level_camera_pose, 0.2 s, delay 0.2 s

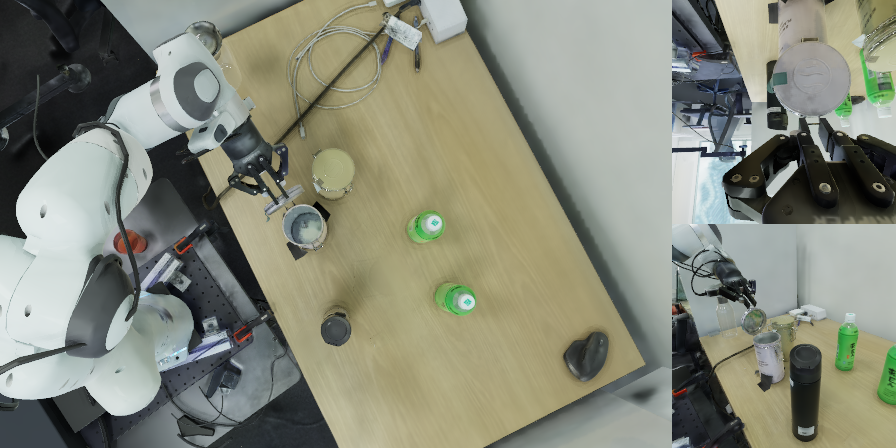R -117 1101 143, 47 56 -68, 84 -3 55, 18. Camera 1361, 0 100 8, 100 0 0
R471775286547556432584497555018

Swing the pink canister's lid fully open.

R471776285546555431584497554040
